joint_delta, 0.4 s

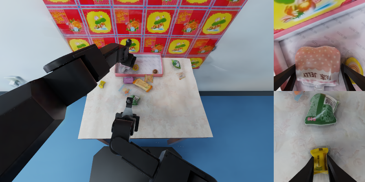R joints -3 -8 60 -81 0 -69 59, 402 52 13, 50 -8 -86, -15 -99 0, 24. L joints 55 0 -63 18 53 -3 -41, 746 82 27, 37 -14 -92, -36 -93 0, 81. Torso joints 115. Base. Camera 221 23 600, 49 -1 -87, 1 -100 2

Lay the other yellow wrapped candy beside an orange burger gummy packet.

R496508527469619482647476 L500500500500500499500501 B500500500
